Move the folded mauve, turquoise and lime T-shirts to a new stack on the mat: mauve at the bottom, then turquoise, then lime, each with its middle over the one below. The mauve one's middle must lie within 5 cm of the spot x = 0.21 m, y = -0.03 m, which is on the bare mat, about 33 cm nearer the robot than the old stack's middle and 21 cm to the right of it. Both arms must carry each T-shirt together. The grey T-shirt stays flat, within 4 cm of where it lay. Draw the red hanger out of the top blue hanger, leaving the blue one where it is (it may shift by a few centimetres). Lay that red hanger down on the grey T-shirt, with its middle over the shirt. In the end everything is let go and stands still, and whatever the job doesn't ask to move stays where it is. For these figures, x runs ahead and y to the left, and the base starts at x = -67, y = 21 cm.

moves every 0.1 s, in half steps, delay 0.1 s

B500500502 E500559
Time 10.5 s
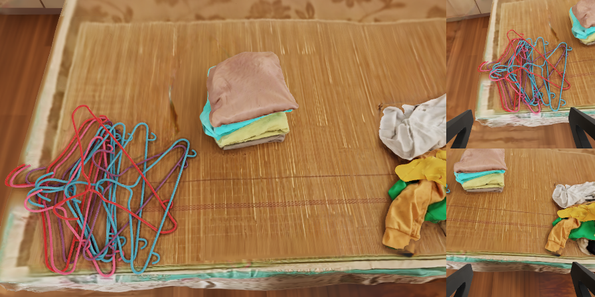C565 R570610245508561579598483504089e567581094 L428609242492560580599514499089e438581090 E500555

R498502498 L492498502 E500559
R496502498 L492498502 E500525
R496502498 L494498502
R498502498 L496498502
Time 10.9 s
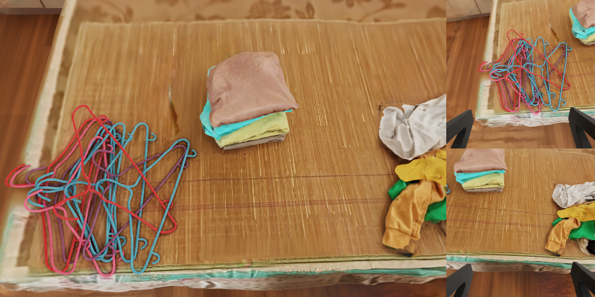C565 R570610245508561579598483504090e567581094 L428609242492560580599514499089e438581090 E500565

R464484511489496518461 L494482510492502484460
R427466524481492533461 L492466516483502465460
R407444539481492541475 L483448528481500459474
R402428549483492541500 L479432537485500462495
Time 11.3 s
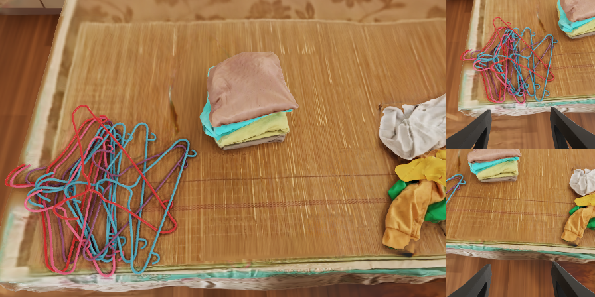C565 R562609246496570571600497508051e566580098 L428608241504568573600498497050e436580093 E500565

R405436543481492543500 L491440534485504460500
R405446535473488543500e685448610 L481448527481506459500e282432549
R413446537464488549500e680434630 L467450521473504453500e270412555
R391438541458486557500e654424647 L463442525468504443500e264390569
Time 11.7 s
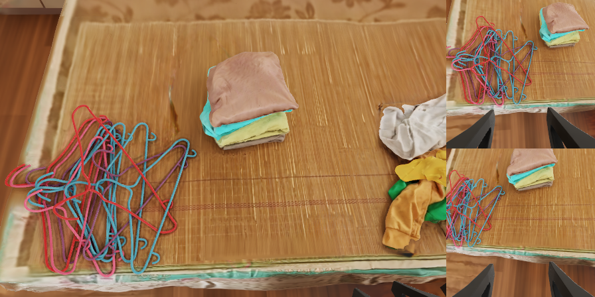C565 R547600252478571567597519511049e572578110 L428598247519569570597477497049e422577102 E500565

R364420548456482565500e621420660 L461428531464506437500e263368581
R358414550452482569500e591418665 L457418533460504431500e271354589
R354412550450482571500e563418662 L449416534458504429500e283342591
R360412552452482569500e541420655 L441412532456502427500e295332592
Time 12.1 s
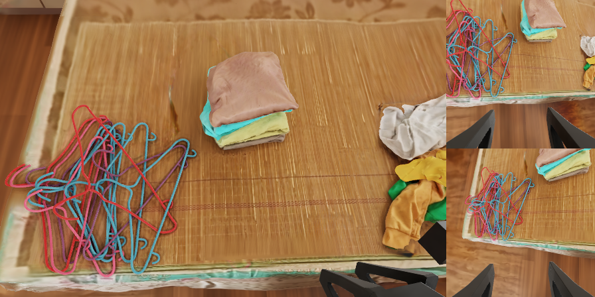C565 R533593257458572556590543513049e585572124 L430594250537569562590456495049e402568108 E500565

R383418546458486559500e530428635 L437418530460500435500e323344581
R409426543467488547500e523436611 L433422528464498443500e352356572
R451446537481494529500e516454575 L431434526473496459500e386384553
R485466528492500512500e511474540 L435446522483494473500e421416536
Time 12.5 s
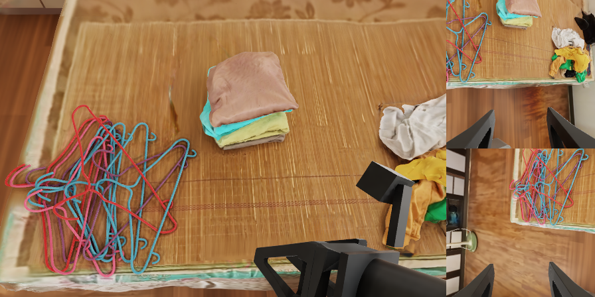C565 R514584261434565537572569509049e588564140 L430588252557566550576435500049e385555117 E500565

R504486514 L445462516492494490500e453448519
R504502500 L470484509
R500506496 L496502502
R500506496 L512510496
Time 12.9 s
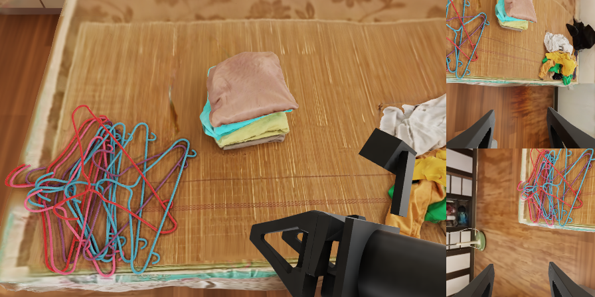C565 R513580264432564537570571507049e589561145 L420581255559564549571430506049e376545121 E500565

R498504498 L506504498
hold
hold
hold
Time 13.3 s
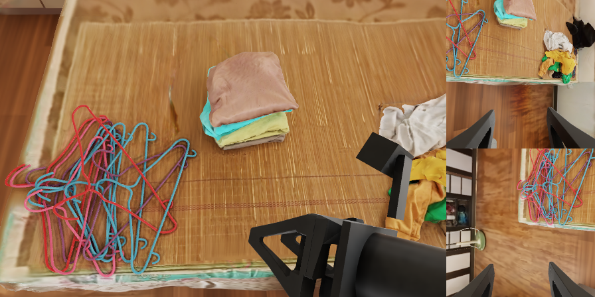C565 R513581264432564536570571507049e589561144 L421582255560564548570429506049e376546121 E500565

R500512500e502514500 L500516500e500514500
R500526500e502528500 L500530500e500528500
R500540500e500540500 L500540500e500540500
R500544500e500544500 L500544500e500544500
R500546500e500544500 L500544500e500544500
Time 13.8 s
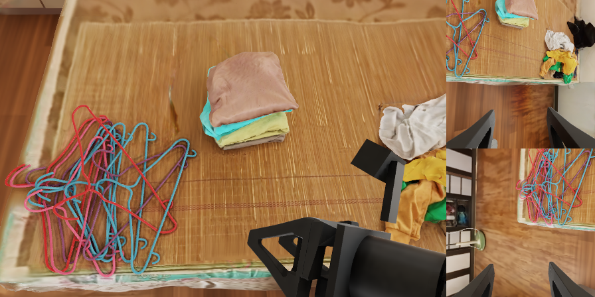C565 R513585264432564536570571507049e589565144 L421586255560564548570429506049e376550121 E500565

R500546500e500544500 L500546500e500546500
R500546500e500544500 L500546500e500546500
R500544500e500546500 L500546500e500546500
R500544500e500546500 L500546500e500546500
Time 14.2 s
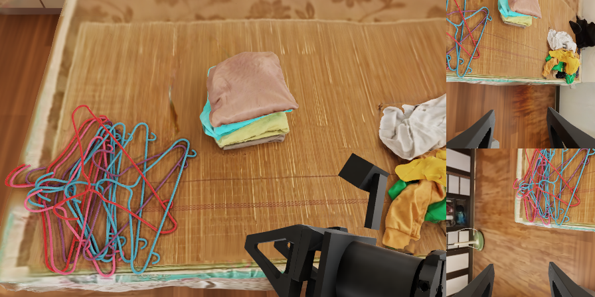C565 R513592264432564536570571507049e589572144 L421593255560564548570429506049e376557121 E500565

R500544502e500544500 L500546500e500546500
R502544502e500544500 L500544500e500544500
R500544502e500544500 L498544500e500544500
R500544500e500546500 L500544500e500546500
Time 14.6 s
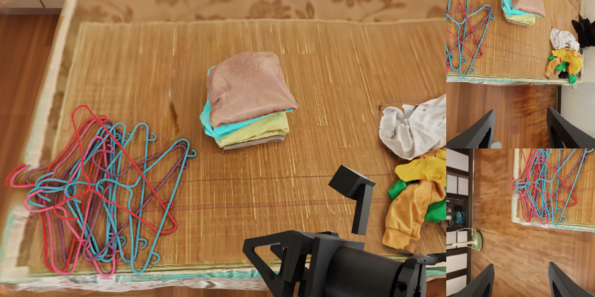C565 R513599264432564536570571507049e589579144 L421600255560564548571429506049e376564121 E500565

R500544500e500546500 L500546500e500546500
R500544500e500546500 L500546500e500546500
R500544502e500544500 L500544500e500544500
R500544500e500544500 L502544500e500544500
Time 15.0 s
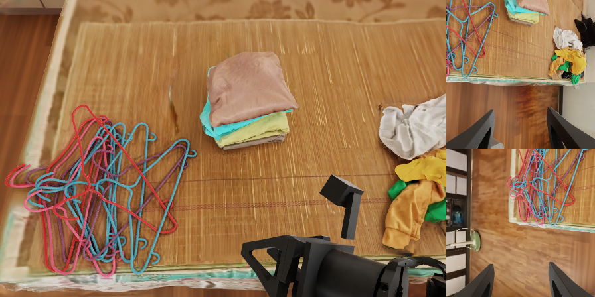C565 R513606264432564536570571507049e589586144 L421607255560564548571430506049e376571121 E500565

R500544500e500544500 L500546500e500544500
R500544500e500546500 L500544500e500546500
R500544500e500546500 L500544500e500546500
R500544500e500546500 L502546500e500546500
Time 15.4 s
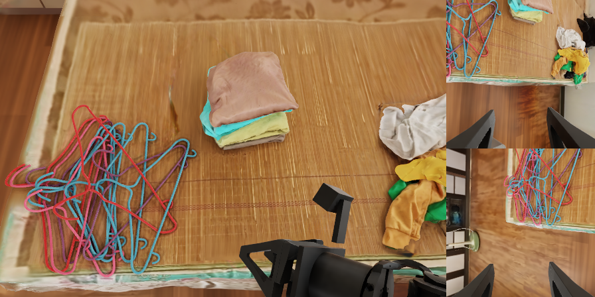C565 R513613264432564536570571507049e589593144 L421614255560564548571430506049e376577121 E500565

R500544500e500546500 L502546500e500546500
R500546502e500546500 L500542502e500546502
R500546500e500544500 L500544500e500544502
R500544500e500544500 L500544500e500544500
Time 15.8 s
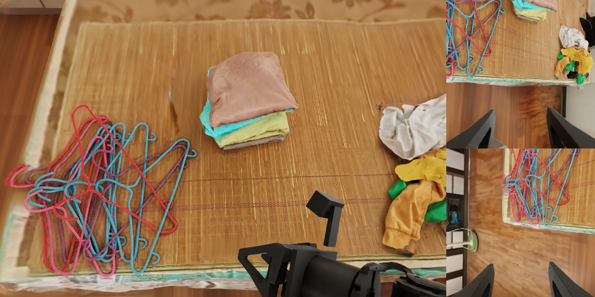C565 R513620264432564536570571507049e589600144 L421621255560564548571430507049e376585121 E500565

R500544500e500544500 L500542502e500544502
R500544500e500546500 L500544500e500546502
R500544500e500546500 L500544500e500546502
R500544500e500546500 L500544500e500546502
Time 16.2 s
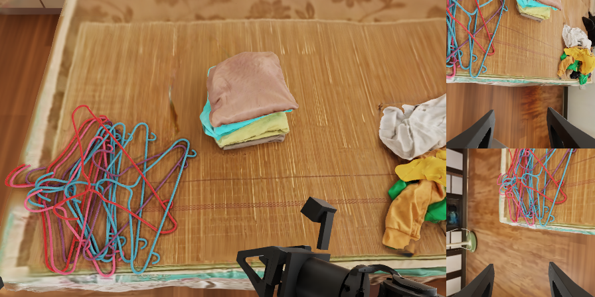C565 R513627264432564536570571507049e589607144 L421628254560564548571430507049e376592121 E500565

R500546500e500546500 L502544500e500544502
R500546500e500544500 L502544500e500544502
R500546502e500544500 L500542502e500544502
R500544502e500546500 L502542502e500546502
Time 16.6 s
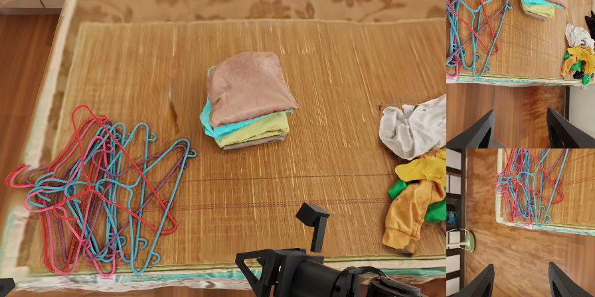C565 R513634264432564536570571507049e589614144 L421635254560564548571430507049e376599121 E500565

R500544500e500546500 L500542502e500546502
R498544500e500546500 L500544502e500546502
R500544500e500544500 L500544502e500544502
R500544500e500544500 L500542502e500544502
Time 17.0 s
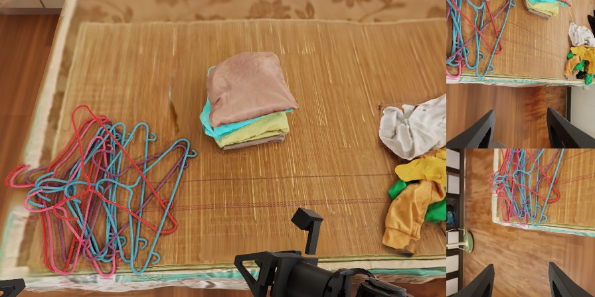C565 R513641264432564536570571507049e589621144 L421642254560564548571429507049e376606121 E500565

R500544500e500544500 L500542500e500544500
R500544500e500544500 L500542500e500546500
R500546500e500546500 L502542502e500546502
R500546502e500546500 L502544500e500546502
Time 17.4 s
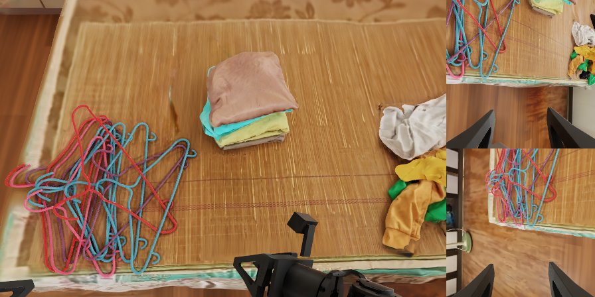C565 R513648264432564536570571507049e589628144 L421649254560564548571429507049e376613121 E500565

R500544502e500546500 L500544500e500544502
R500544500e500544500 L500544502e500544502
R498544500e500544500 L500542502e500544502
R500544500e500544500 L500542502e500544502
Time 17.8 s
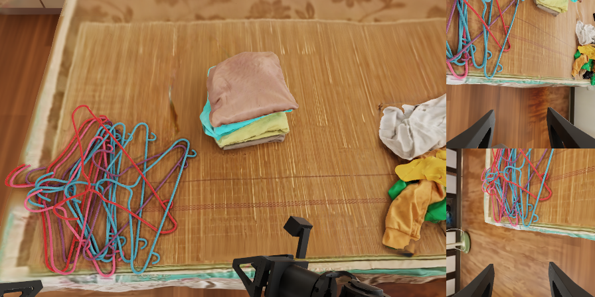C565 R513655264432564536570571507049e589635144 L421656254560564548571429507049e376620121 E500565

R500544500e500546500 L502542500e500546502
R500544500e500546500 L500542500e500546502
R500544500e500546500 L500544502e500546502
R500532500e500532500 L502532500e500532502
